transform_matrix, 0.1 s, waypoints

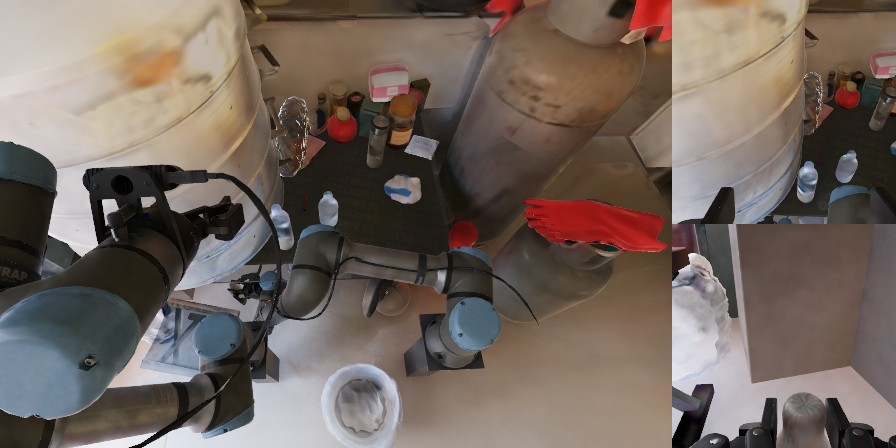R 330 454 143, 29 91 -31, 95 -30 0, 35. L 85 225 1171, 78 3 -62, 3 -100 -1, 88. Camera -193 40 1600, 48 -2 -87, -4 -100 0
right matrix: 0.094 0.954 0.285 0.330 0.301 -0.300 0.905 0.454 0.949 0.001 -0.315 0.143; gripper: 0.035
left matrix: 0.621 0.034 0.783 0.085 0.017 -0.999 0.030 0.225 0.784 -0.005 -0.621 1.171; gripper: 0.088

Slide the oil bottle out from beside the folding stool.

right matrix: 0.102 0.948 0.301 0.320 0.298 -0.318 0.900 0.407 0.949 -0.002 -0.315 0.151; gripper: 0.000
left matrix: 0.620 0.035 0.784 0.085 0.016 -0.999 0.032 0.226 0.785 -0.008 -0.620 1.170
